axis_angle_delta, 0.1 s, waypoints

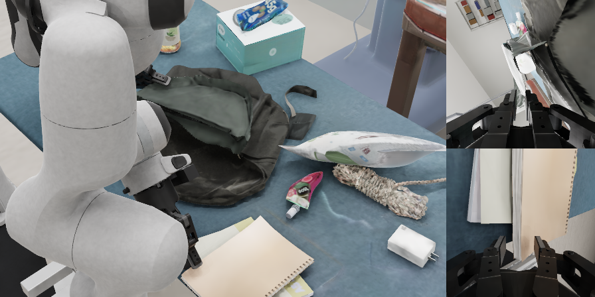R 205 -182 39, -5 -72 -69, 2 -70 72, 36. L 443 182 135, 43 -89 -16, 28 30 -91, 11. Camera -249 -767 999, 50 54 -68, 73 -68 0

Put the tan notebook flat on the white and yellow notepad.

right position: 0.1 -0.1 0.7; rotation: -0.22 -0.20 0.95 1.0; gripper: 3.6
left position: 0.0 0.0 0.1; rotation: -0.38 -0.75 -0.54 0.4; gripper: 0.0
